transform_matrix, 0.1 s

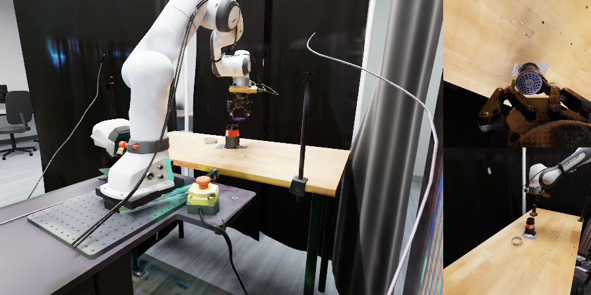R 668 70 158, -2 2 -100, -54 84 2, 66. Camera -517 -625 339, 80 55 -24, 57 -82 0
matrix: -0.843 -0.537 -0.017 0.668 -0.538 0.843 0.017 0.070 0.005 0.024 -1.000 0.158; gripper: 0.066

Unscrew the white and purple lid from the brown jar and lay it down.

matrix: -0.962 -0.274 -0.004 0.660 -0.274 0.962 0.005 -0.004 0.002 0.005 -1.000 0.146; gripper: 0.026
